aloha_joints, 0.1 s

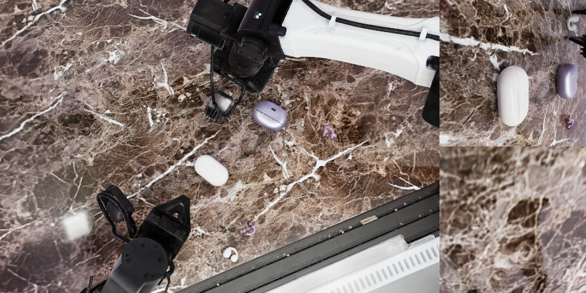R joints 49 143 123 -62 2 -84, 368 -44 19, 11 7 -99, 78 61 13, 42. L joints -60 66 20 7 -9 -90, 175 140 82, 51 -59 -63, 32 -55 77, 24. Camera 124 88 753, 17 -7 -98, -38 -93 0
[-1.056, 1.148, 0.342, 0.122, -0.153, -1.572, 0.25, 0.849, 2.496, 2.140, -1.091, 0.027, -1.464, 0.44]

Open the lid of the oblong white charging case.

[-1.056, 1.148, 0.342, 0.122, -0.153, -1.572, 0.24, 0.847, 2.503, 2.157, -1.106, 0.023, -1.449, 0.34]
